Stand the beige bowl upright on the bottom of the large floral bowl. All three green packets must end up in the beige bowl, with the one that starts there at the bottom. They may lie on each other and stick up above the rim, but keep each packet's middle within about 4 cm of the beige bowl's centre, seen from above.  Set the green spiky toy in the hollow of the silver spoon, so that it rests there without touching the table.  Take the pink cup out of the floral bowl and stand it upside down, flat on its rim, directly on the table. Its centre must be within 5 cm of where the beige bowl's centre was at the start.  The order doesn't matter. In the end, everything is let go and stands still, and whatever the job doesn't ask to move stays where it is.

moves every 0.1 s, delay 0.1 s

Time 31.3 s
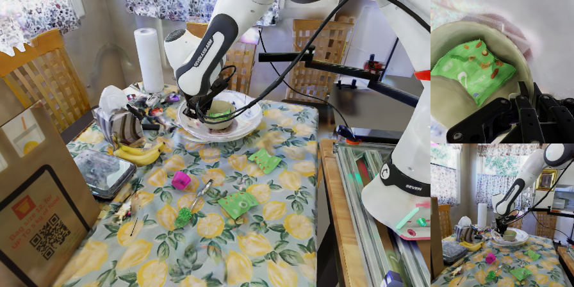C541 R484653461519597517427525436018e542516390

R501500500500500500511
R498489498
R496477496
R494462486500498500540
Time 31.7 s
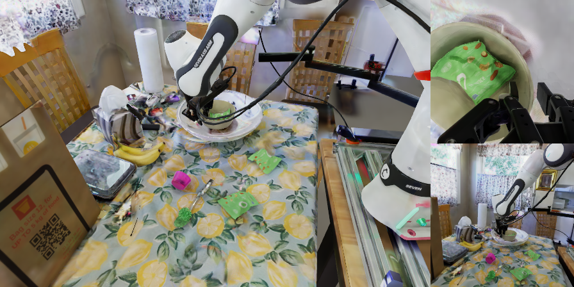C541 R483653461519597517427525436029e542515390

R494448476499497499540
R501452451497485499540
R509462429494473499540
R519476410492464499537
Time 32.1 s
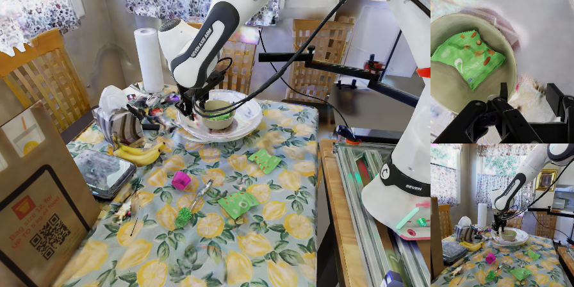C541 R478644456516597518432524431054e545509387

R525485402491460500529
R533488401491459500520
R538488403491458500511
R545487408492457501500
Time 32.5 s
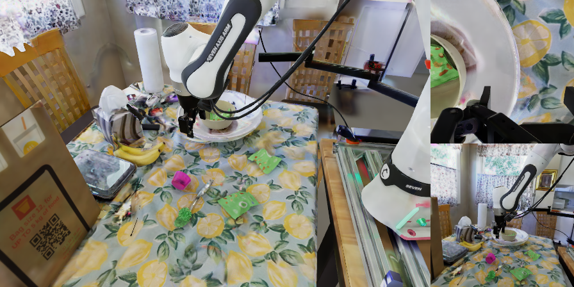C541 R481642429509599514464517408086e551498380

R550487411492457501500
R558487416492458501500
R562487420492458501500
R563490428492458502500
